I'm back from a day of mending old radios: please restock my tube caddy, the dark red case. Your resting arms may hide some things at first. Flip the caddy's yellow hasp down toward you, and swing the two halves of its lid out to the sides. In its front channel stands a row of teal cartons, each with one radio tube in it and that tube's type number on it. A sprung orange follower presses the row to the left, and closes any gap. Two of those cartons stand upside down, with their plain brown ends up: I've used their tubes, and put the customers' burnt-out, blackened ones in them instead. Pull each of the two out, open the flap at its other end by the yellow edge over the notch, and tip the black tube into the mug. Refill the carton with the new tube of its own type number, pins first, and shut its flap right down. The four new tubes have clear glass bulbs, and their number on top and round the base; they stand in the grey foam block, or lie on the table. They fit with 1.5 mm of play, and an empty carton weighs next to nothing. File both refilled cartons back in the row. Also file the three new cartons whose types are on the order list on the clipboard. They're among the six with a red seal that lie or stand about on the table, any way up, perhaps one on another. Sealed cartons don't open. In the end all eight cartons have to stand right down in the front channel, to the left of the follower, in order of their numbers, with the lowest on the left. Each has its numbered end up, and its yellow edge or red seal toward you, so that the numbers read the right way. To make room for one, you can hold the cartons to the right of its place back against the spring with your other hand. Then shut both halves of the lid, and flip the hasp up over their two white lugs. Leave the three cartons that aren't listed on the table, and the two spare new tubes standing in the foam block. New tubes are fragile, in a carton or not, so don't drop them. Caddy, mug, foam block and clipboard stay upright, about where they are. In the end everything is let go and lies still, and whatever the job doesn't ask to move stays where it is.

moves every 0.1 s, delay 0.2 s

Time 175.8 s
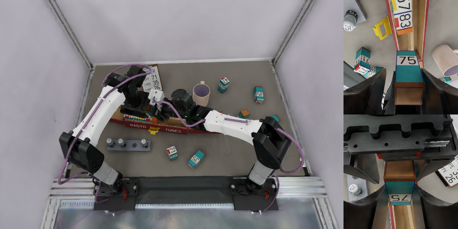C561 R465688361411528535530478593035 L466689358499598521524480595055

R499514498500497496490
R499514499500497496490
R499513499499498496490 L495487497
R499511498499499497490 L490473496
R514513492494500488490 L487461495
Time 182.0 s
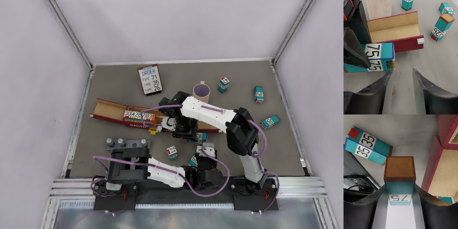C561 R517719337513599490512508599035 L531711326522508597597484480030

L500504510
L502504515
L502503513
L503503508
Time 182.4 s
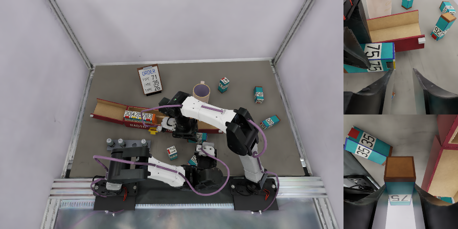C561 R517719337513599490512508599035 L531711327522509597597483480030

L503503501
L503503500
L506503500
L510502500
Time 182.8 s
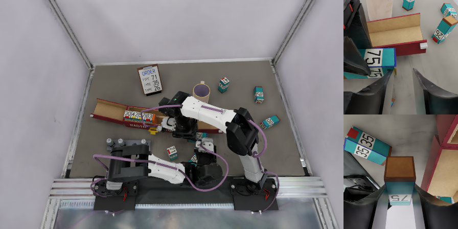C561 R517719338513599491512508599035 L531711330522510597596482480030

L513502499
L517501499
L515499499
L512499499
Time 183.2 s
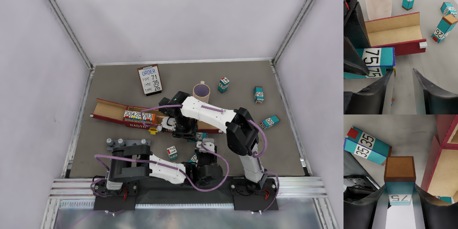C561 R517719338513599491512508599035 L532712330522510597596483480030

L508499499
L507500499
L513500505
L519500510
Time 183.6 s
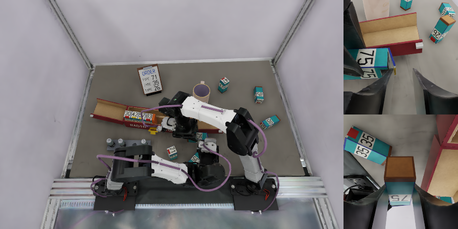C561 R517719338513599491512508599035 L534712330522510597596482480030

L520500517
L517501523
L511502526
L508502527
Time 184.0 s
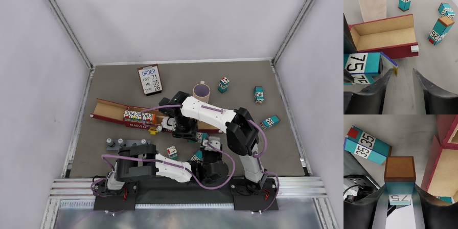C561 R517719338513599491512508599035 L537712333521510597597484481030

L506501519
L506500511
L509498497
L511496487
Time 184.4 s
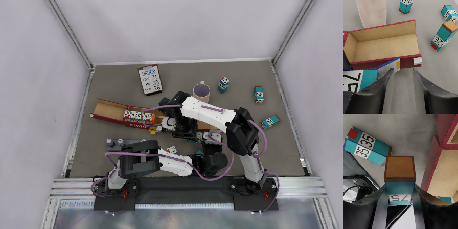C561 R517719338513599491512507599035 L538713340521510597597484481030

L513495481
L513496478
L509499482
L504503489
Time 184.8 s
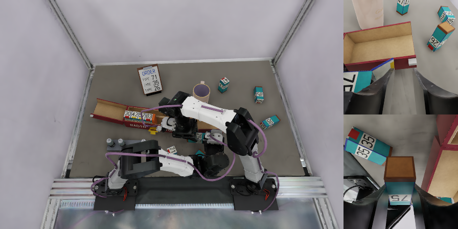C561 R516719337513599491512508599035 L541711338522510597596483479030

L500504496
L500503498
L501502499
L501502499
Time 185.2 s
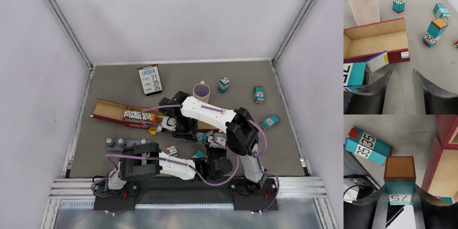C561 R517719337513599490512508599035 L542711334523510597596484479030

L501501498
hold
L501499498
L501499499
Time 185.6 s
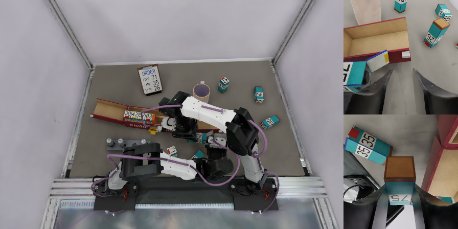C561 R517719337513599490512508599035 L542712335521510597597484480030

hold
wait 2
R492488493506491501490 L496493493500501499500
R484475485512481502490 L492484486501501499500
R477461483520472503490 L488478481502502498500
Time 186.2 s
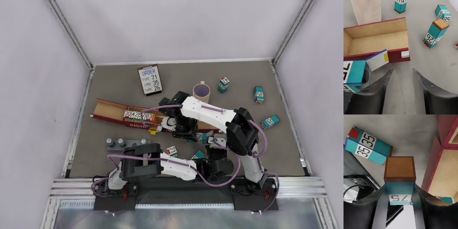C561 R517719337513599490511508599035 L542711334521509597597483481030

R475451487525468503490 L484471480502502497500
R483448513531471502490 L484474488502500497500
R489447537536475502490 L487478496501499497500
R502458567536485499490 L490488501
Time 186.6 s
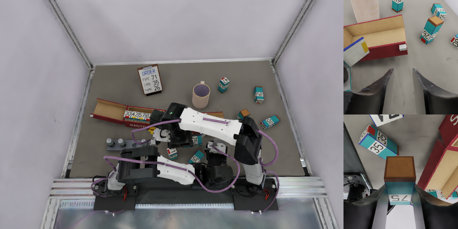C561 R509708329509599509486493599035 L541708328524508597596483478030

R509467588535492498490 L491494502
R514481600530500497490 L492494501
R518491607526504497490 L492494501
R517500603522505498490 L493494501
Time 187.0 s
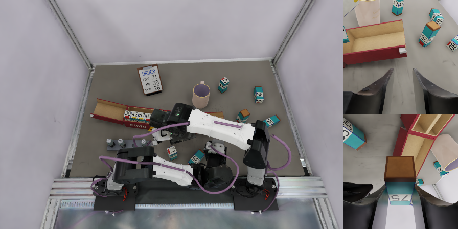C561 R510697342505593536471467590035 L541706327523507597596481478030

R512508599519504498490 L495494501
R505516590517501499490 L497497501
R499521583516499500490
R492519573516495504490 L499503501
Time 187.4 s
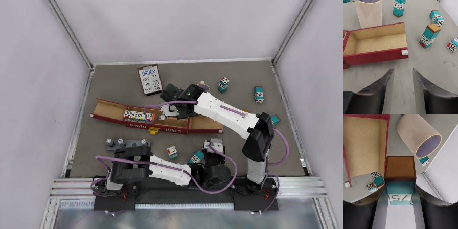C561 R518695370509586551479452585035 L539704328523507597596480479030

R488518566517493506490 L500502500
R481517555518489509490
R475516547519487511490
R470510535519485513490
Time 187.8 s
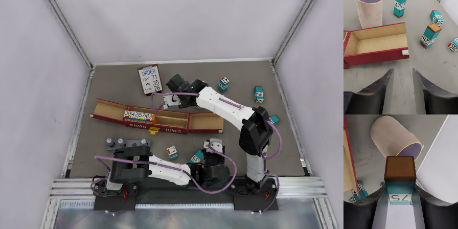C561 R519700387505580560478442579035 L539704328523507597596481479030

R467497528520485516490
R472484525518489515490
R477484522514493513490
R483486520511496509490
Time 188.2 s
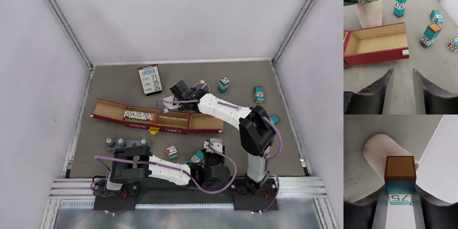C561 R514708392493574567473434570035 L539704328523507597596481479030

R490489516508498506490
R494491513504499512490
R497490512502499519490
R499488511500500525490
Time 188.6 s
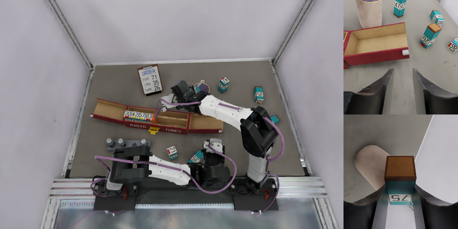C561 R510706394485569570475428565035 L539704328523507597596481479030

R500485511499501529490
R497483511498502532490
R494485510497501533490
R495487509496501533490
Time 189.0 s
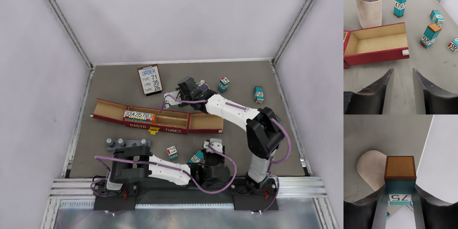C561 R512705395473569568486428568035 L539704328523507597596481479030

R496486509496500534490
R497484509496500534490
R497482510497500534490
R497480510497500534490
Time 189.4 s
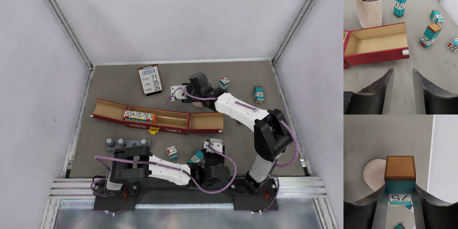C561 R514704396458565563506432573035 L539704328523507597596481479030

R497479510497499534490
R497478510497499534490
R498476510498499534490
R495478508500499527490
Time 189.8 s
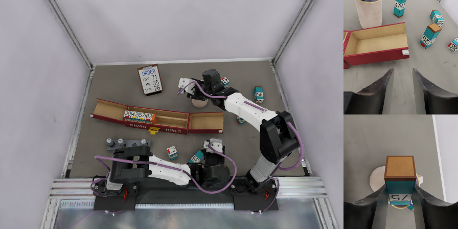C561 R517702397443557560524442578035 L539704328523507597596481479030

R492480507502498519490
R490481506504498512490
R491483506505498509490
R494485507504499507490
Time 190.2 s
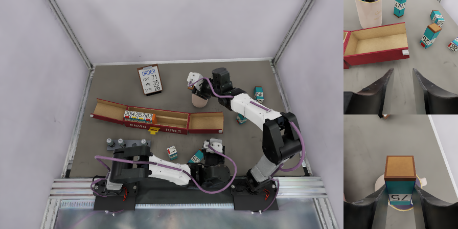C561 R517700398434547558536452580036 L539704328523507597596481479030

R496487507504499506490
R497489506504500504490
R499492506503500503490
R500495504
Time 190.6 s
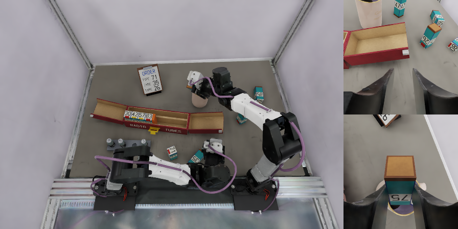C561 R515698398431543557537453580036 L538704328523507597596481479030

R501498503
hold
hold
hold
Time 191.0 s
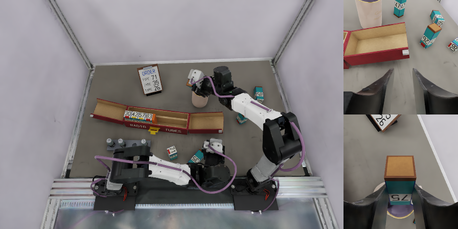C561 R515695399430540559538452579036 L538704328523507597596481479030

hold
R497489499502501492490 L482501505497506506500
R494477498504501485490 L463501509494513512500
R492467498506501480490 L439503514488518520507
R491460498508500476490 L425496519483519523507
R497478496505501480490 L424498518478517525509
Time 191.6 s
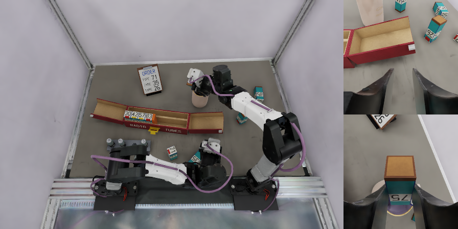C561 R515693400432543560537450578036 L532707328528512595596489473031

R504495496501502484490 L422513513475517530500
R508510496498502488490 L419531507470515535507
R507510497498501491490 L414542503466514537505
R503505499500500494490 L411543497461511534507
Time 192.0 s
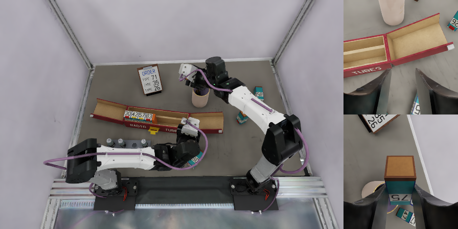C561 R512683399437547562530441575036 L509699338534533588593500464040

R501502500501500495490 L413535492459508528500
R500501501501500496490 L418525486457505518507
L422519481456503510505
R497499501 L433515475461501502506
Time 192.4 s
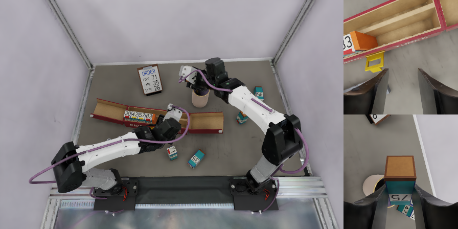C561 R514685399440551562527440576036 L481710343518570569590517459047

R498501501 L446511471466501496500
R498504500 L473504473478504494500
R499504500 L492500480487506494500
R499504500 L504498486494506495500
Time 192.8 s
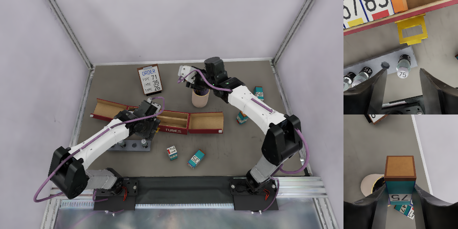C561 R513684399441551562526439575036 L458714341509591540592508461053

R499503500 L506497492498504495500
R499502500 L505496495499502496500
L505496497500502496500
L504496497500501497500
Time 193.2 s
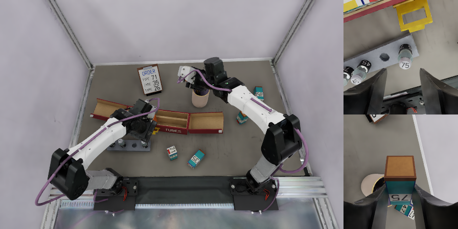C561 R513685399441551562526439575036 L456715338512594532591503458053

L503497499
L502498499
hold
hold
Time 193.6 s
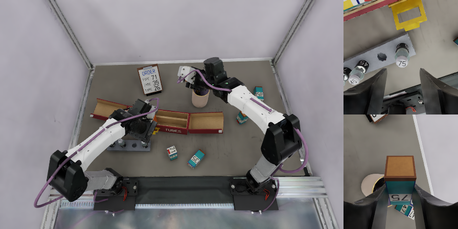C561 R513685399441551562526439575036 L457714337515594532590501457053

hold
R494503491490507504490 L499513501
R488506481480513507490 L498527500
R485508474470519509490 L498539500
R489510470465524510490 L497546500
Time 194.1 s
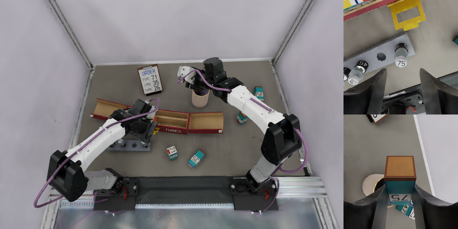C561 R512685398441553561527442576036 L457715337515594531590500456053

R497514469462528509490 L500532504
R504518467460530508490 L503520507502500498500
R506519466460531507490 L503510507502500498500
R507518465460532506490 L501508505
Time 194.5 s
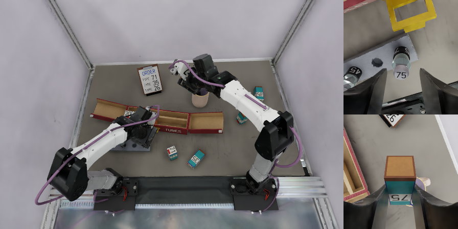C561 R506686392445563555546467583035 L456724335514594530590500456053

R507517465460533506490 L499509502
R508516465461533505490 L497510501
R508515465461533505490 L497509500499500501468
R507513465461533505490 L497506500499500501468
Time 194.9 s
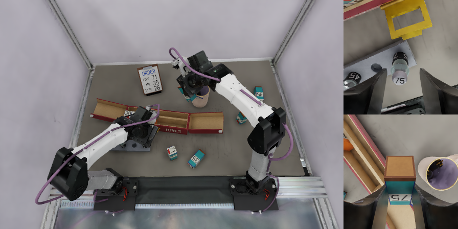C561 R506690385454577544569499573035 L458725336516593532590499456053

R507511466462534505490 L499502500500500500476
R506510467462534505490 L500501501500500500492
R505509467462534505490 L500491500500500500491
R505508469462535505490 L500481500500500500491
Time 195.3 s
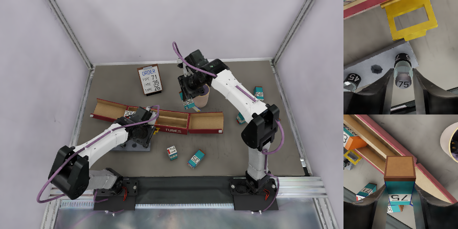C561 R507694377461587530586522547035 L457727336516594531590500456030

R505507471462535505490 L501471500501499500490
R503506472462535504490 L502462501
R501505472462535504490 L509454500508494499490
R498504473461535504490 L515450498514489499490
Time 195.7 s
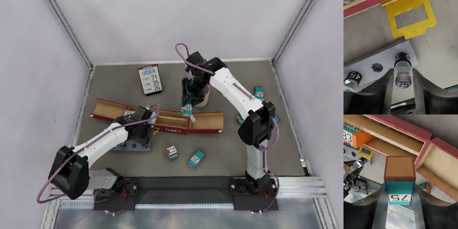C561 R507697369464592513593534511035 L457724336515594531590500456030

R497504472461535503490 L523448495520482495490
R496506471459535502490 L526447496525476491490
R496510471459533501490 L525449500526470484490
R495509472459531501490 L524449504527467479490
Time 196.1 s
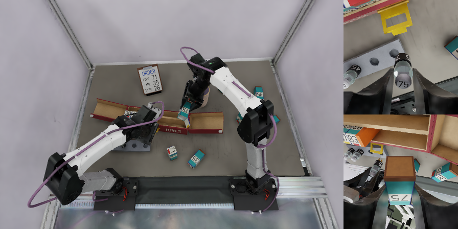C561 R505698363461592497589537473035 L463713335517589542591502459030

R498506479469523500490 L523449508526466474490
R501503485478515500490 L525449511526467470490
R504501490485509499490 L525449511524468465490
R506502491488506499490 L524449511523469462490
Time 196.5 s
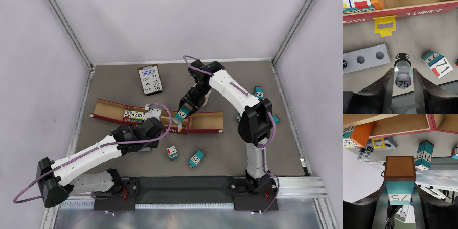C561 R502701357457589482578527444035 L472704331518575563597495478030

R507503491489505498490 L522451511520470460490
R508503491490504498490 L520454510518472460490
R508503492491503498490 L518458509516474461490
R506502493494502499490 L517460508515476461490
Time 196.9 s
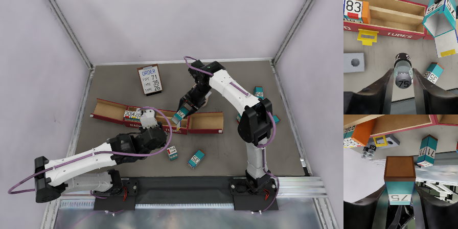C561 R502700356456587480575524439035 L481694331523556579595468495030

R503501495496500499490 L509467508511481470490
R500501497 L502473508508485479490
L497478508506489486490
R499498501 L496483506505492491490
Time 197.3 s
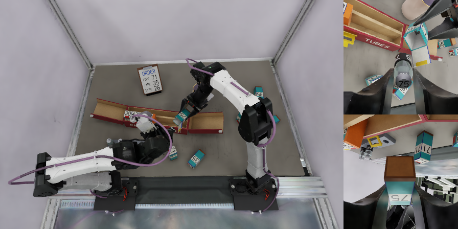C561 R504701354457586475574518435035 L488688332524542588582443505030

R498497502 L496485504504494493490
R498497502 L496487503504494494490
R498497502 L496489502503496495490
R499497502 L497491502502497497490
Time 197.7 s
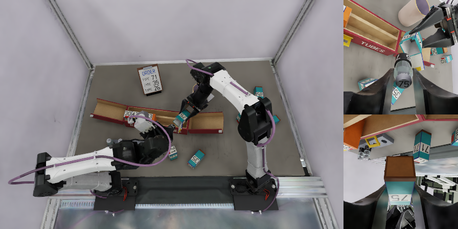C561 R504701354457586473574517435036 L488685333521538590578438508030

R499498502 L498494502
R499499502 L500497501
hold
hold
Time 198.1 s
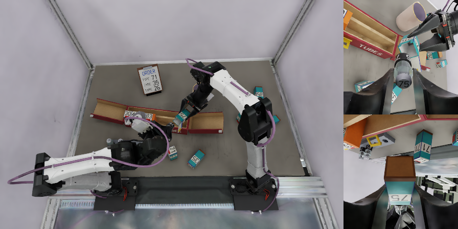C561 R504701354457586474574518435036 L487683333520535592575435509030

hold
hold
hold
hold
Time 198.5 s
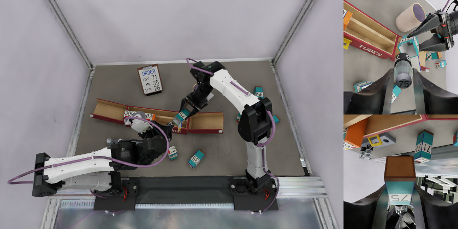C561 R503701355456586475574518435036 L487683334520535592575434509030

L500503499
L499502499
hold
hold
